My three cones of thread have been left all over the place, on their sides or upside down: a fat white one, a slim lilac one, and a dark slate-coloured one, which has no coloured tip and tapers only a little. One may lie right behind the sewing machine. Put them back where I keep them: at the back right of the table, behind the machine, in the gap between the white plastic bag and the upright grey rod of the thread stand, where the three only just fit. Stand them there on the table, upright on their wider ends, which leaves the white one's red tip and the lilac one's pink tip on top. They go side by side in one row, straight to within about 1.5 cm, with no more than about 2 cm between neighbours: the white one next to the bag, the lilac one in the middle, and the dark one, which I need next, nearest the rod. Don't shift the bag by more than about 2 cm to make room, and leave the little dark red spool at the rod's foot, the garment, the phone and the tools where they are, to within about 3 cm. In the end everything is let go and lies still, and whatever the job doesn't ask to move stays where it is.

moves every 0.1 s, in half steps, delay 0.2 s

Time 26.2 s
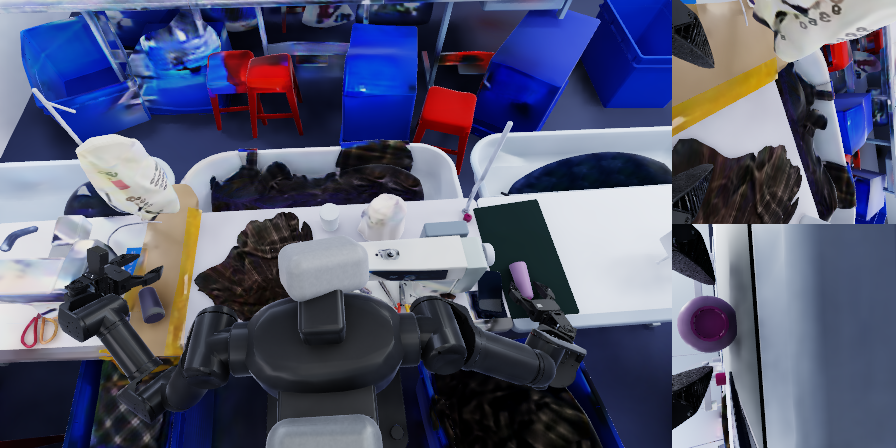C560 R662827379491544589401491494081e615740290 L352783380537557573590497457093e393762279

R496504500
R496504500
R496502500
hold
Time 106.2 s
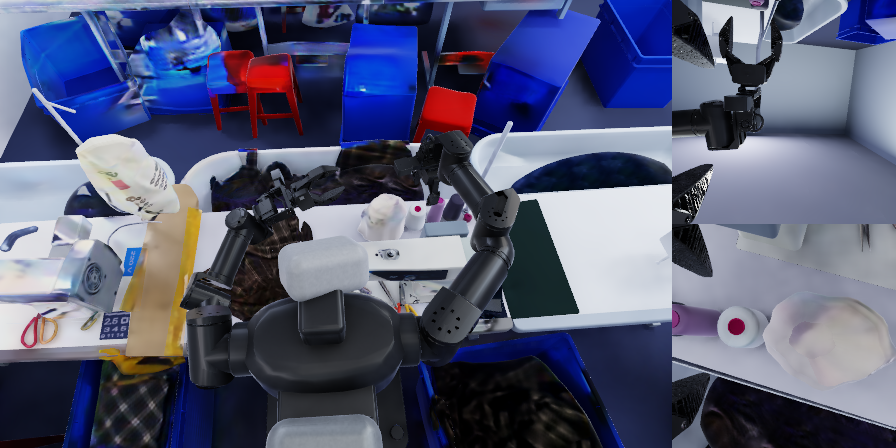C560 R573789441497600498469501595093e592709359 L507739428591482537480402501093e413757334

hold
hold
hold
hold
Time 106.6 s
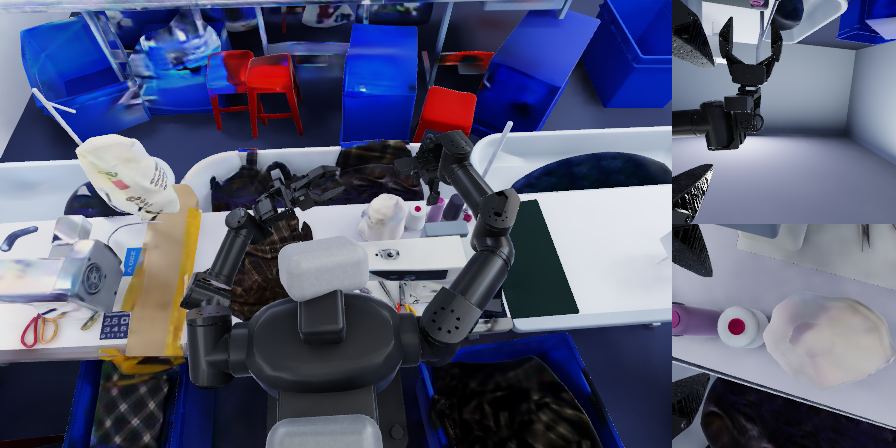C560 R573789441497600498469501595093e592709359 L507739428591482537480402501093e413757334

hold
hold
hold
hold
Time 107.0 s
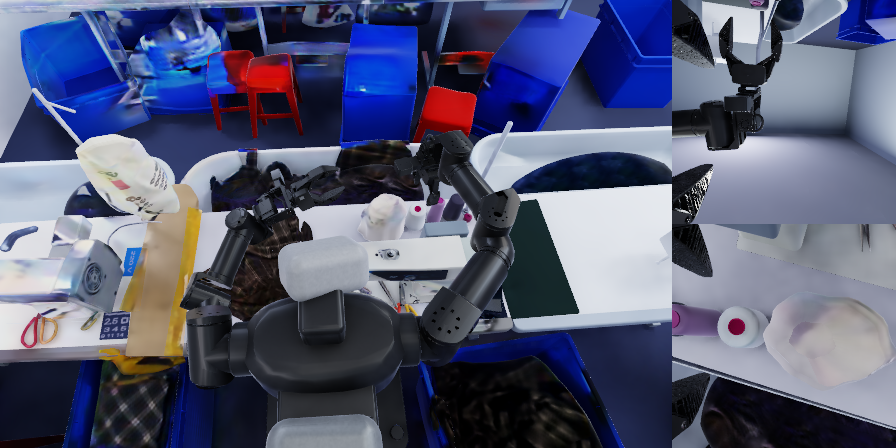C560 R573789441497600498469501595093e592709359 L507739428591482537480402501093e413757334

done
